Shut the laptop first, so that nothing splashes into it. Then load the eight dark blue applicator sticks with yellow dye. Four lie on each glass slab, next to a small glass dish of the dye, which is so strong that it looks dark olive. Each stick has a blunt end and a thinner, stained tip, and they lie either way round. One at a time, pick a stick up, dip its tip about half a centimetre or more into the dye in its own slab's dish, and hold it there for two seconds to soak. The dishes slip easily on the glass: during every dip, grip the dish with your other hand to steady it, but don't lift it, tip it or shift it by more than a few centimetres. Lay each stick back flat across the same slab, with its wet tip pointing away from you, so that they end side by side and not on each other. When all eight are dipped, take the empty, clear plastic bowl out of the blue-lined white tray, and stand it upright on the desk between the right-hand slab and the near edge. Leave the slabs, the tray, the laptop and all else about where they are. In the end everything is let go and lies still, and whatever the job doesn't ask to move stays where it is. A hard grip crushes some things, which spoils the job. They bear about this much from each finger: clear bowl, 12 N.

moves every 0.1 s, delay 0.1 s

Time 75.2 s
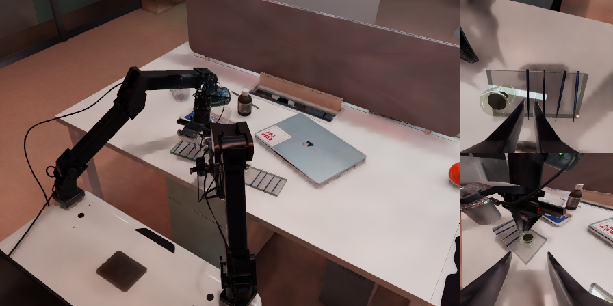C539 R490725523475528593596498526057 L480733540490597479409500542016

L501506497
L501506497
L501506497
L501506497
L501506497
L501506497
L501506497
L501506497498500500484
L501506497498500500484
L501506498
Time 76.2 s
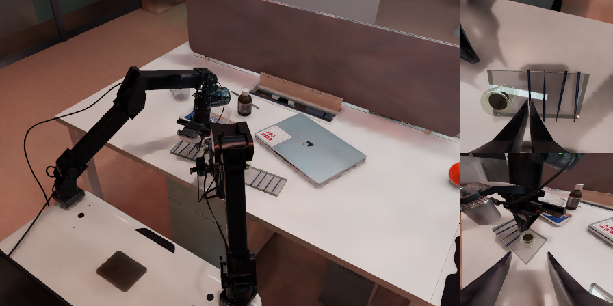C539 R490725523475528593596498526057 L480733540491597479409501542003

L500506498
L500506498
L500506498
L500506498
L499506498
L499497498
L500488498
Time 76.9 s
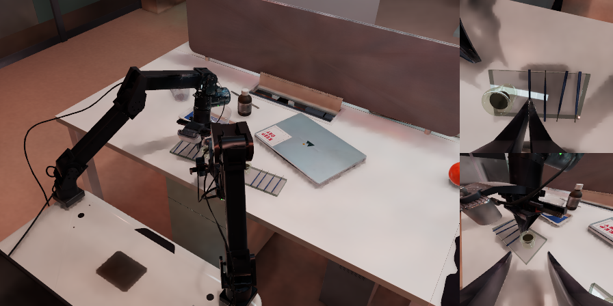C539 R490725523475528593596498526057 L480733540491597478409501542002

L500481498
L498474497
L497482497
L496491497
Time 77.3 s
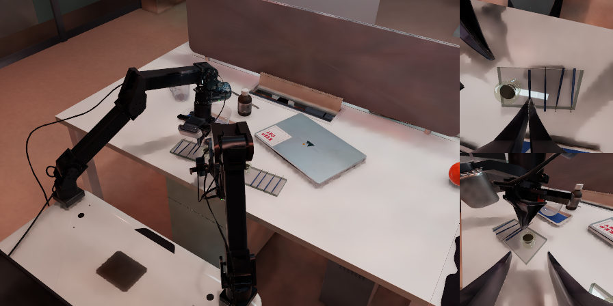C539 R490725523475528593596498526057 L481727540491597479409501542002

L497497497
L498497497
L498496498
L498496498
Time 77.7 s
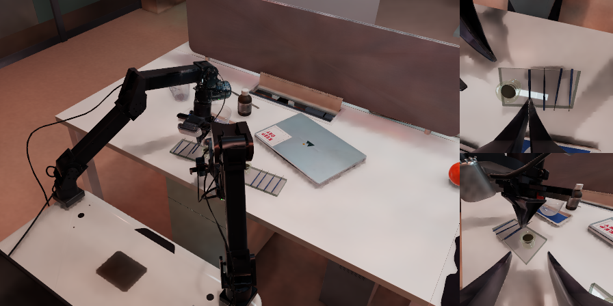C539 R490725523475528593596498526057 L481727540491597478409501542002

L499497498
L500498499
hold
hold
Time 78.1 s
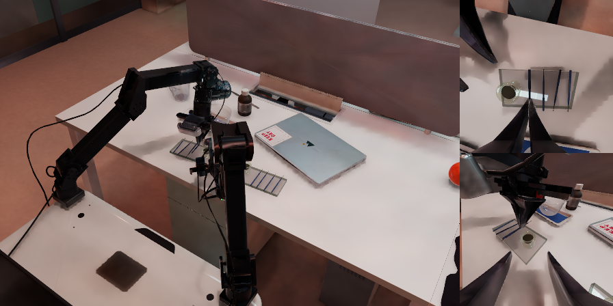C539 R490725523475528593596498526057 L480726540490597477409501542003

hold
hold
L499508499500501500498
L497518499500503500498
L499519501
